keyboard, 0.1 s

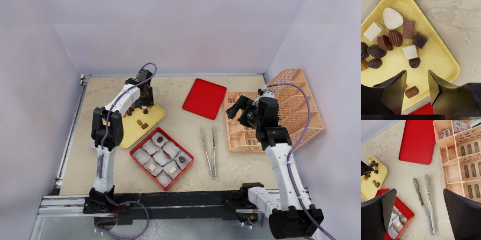R 258 728 461, -14 56 82, 89 42 -14, 87. L -170 918 627, -5 92 39, 99 0 14, 41. Camera 979, 2 86 51, 100 -2 0

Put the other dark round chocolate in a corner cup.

L> x1
